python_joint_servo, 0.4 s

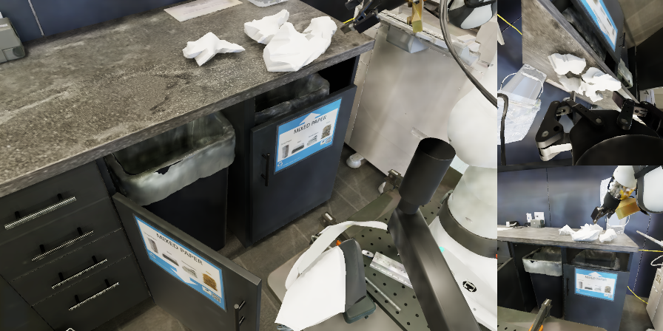R joints -25 30 -23 -108 -101 238 32, 567 -215 142, 69 34 -64, -63 73 -29, 88. Camera -100 553 581, 58 -40 -71, -57 -82 0
arm.servo_j([-0.439, 0.517, -0.404, -1.893, -1.757, 4.163, 0.561])
arm.gripper.move(0.088)

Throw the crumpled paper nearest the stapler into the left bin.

arm.servo_j([-0.584, 0.711, -0.193, -1.611, -1.940, 4.224, 0.410])
